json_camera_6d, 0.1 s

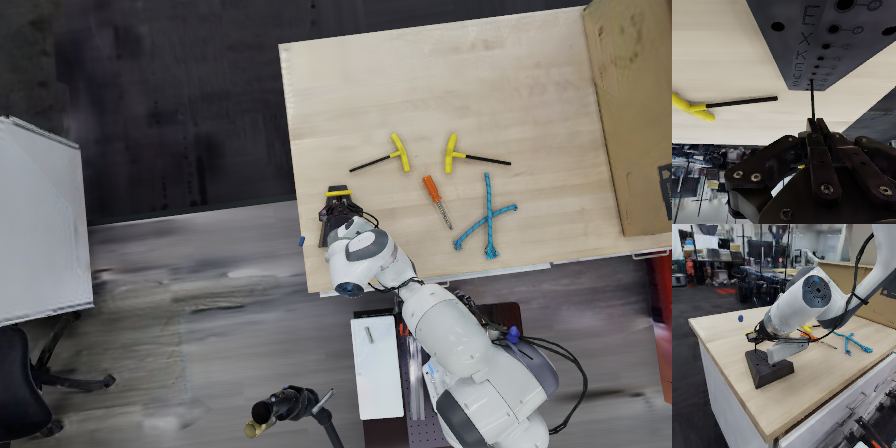R 9 -77 1191, -7 -68 73, -100 9 0, 5. Camera 1271, 0 -7 -100
{"arm": {"position": [0.009, -0.077, 1.191], "rotation": [0.068, 0.724, 0.686, -0.996, 0.095, -0.001], "gripper": 0.005}}

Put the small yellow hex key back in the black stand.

{"arm": {"position": [0.007, -0.079, 1.182], "rotation": [0.067, 0.716, 0.695, -0.995, 0.097, -0.004], "gripper": 0.000}}
